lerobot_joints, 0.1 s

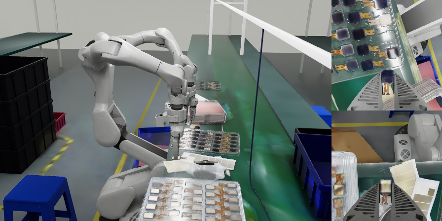R joints 49 -59 -156 -89 -37 61 26, 437 -403 108, 0 2 -100, 4 100 2, 31. L joints -23 39 127 -108 -29 36 -54, 477 154 56, 0 0 -100, -94 35 0, 31. Camera 526 -1767 831, -9 93 -34, 99 10 0
{"right_j1.pos": 48.8, "right_j2.pos": -59.2, "right_j3.pos": -156.1, "right_j4.pos": -89.0, "right_j5.pos": -36.6, "right_j6.pos": 61.0, "right_j7.pos": 25.8, "right_grip.pos": 26, "left_j1.pos": -23.1, "left_j2.pos": 39.2, "left_j3.pos": 127.2, "left_j4.pos": -107.5, "left_j5.pos": -29.2, "left_j6.pos": 36.3, "left_j7.pos": -53.9, "left_grip.pos": 26}

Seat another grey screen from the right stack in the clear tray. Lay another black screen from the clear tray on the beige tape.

{"right_j1.pos": 47.8, "right_j2.pos": -55.3, "right_j3.pos": -156.1, "right_j4.pos": -93.5, "right_j5.pos": -28.7, "right_j6.pos": 55.2, "right_j7.pos": 30.8, "right_grip.pos": 24, "left_j1.pos": -18.3, "left_j2.pos": 42.2, "left_j3.pos": 121.6, "left_j4.pos": -105.9, "left_j5.pos": -34.0, "left_j6.pos": 48.7, "left_j7.pos": -51.2, "left_grip.pos": 23}
